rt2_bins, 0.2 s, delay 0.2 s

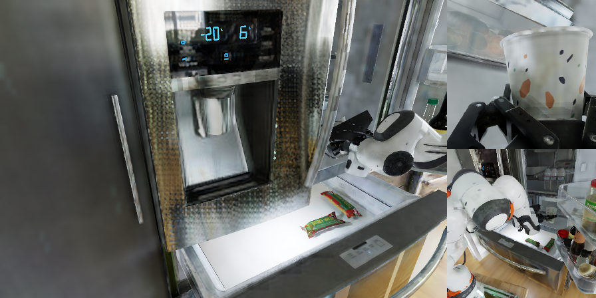R 632 -381 98, 70 -68 -22, -55 -71 44, 75. Camera 270 553 500, 66 -62 -43, -69 -72 -3

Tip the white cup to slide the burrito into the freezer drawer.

0 139 119 129 136 101 119 38
